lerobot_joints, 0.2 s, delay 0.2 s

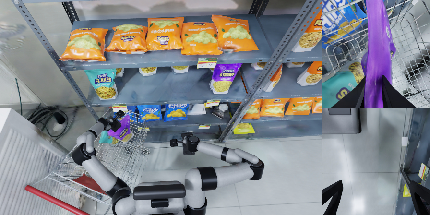R joints -55 73 -74 -141 -6 57 -57, 314 -185 -48, 3 0 -100, 100 -1 3, 89. L joints 54 156 45 -94 100 17 -28, 529 271 -128, 29 -29 -91, -72 -70 0, 18. Camera -93 -9 1124, 52 -2 -86, -6 -100 -1
{"right_j1.pos": -55.2, "right_j2.pos": 73.2, "right_j3.pos": -73.7, "right_j4.pos": -141.0, "right_j5.pos": -6.1, "right_j6.pos": 57.2, "right_j7.pos": -57.2, "right_grip.pos": 99, "left_j1.pos": 53.6, "left_j2.pos": 155.6, "left_j3.pos": 45.2, "left_j4.pos": -93.9, "left_j5.pos": 100.4, "left_j6.pos": 17.4, "left_j7.pos": -27.5, "left_grip.pos": 20}

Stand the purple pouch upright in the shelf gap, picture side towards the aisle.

{"right_j1.pos": -55.2, "right_j2.pos": 73.2, "right_j3.pos": -73.7, "right_j4.pos": -141.0, "right_j5.pos": -6.1, "right_j6.pos": 57.2, "right_j7.pos": -57.2, "right_grip.pos": 99, "left_j1.pos": 52.8, "left_j2.pos": 154.6, "left_j3.pos": 44.7, "left_j4.pos": -95.2, "left_j5.pos": 100.0, "left_j6.pos": 18.0, "left_j7.pos": -27.3, "left_grip.pos": 0}
